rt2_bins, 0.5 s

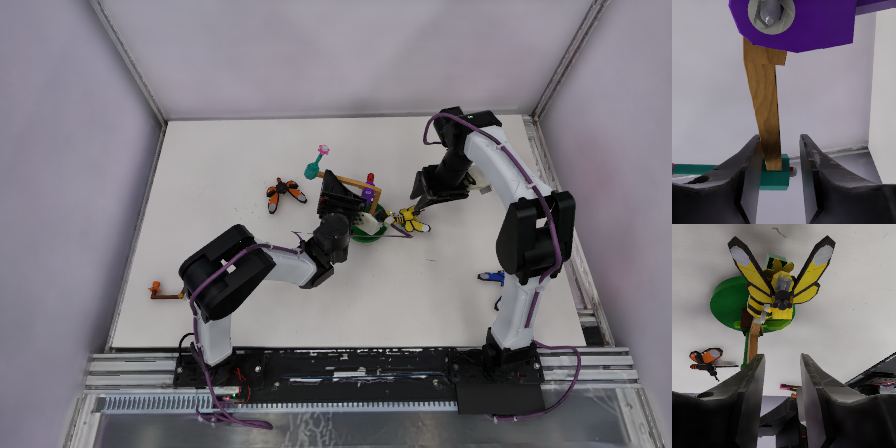R 357 -157 142, -4 18 -98, -98 -17 1, 28. L 394 52 186, 99 -13 -3, 0 23 -97, 27. Camera -150 17 968, 48 2 -88, -1 -100 -3

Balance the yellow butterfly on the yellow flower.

0 128 128 128 128 128 128 172 128 128 128 127 129 128 177
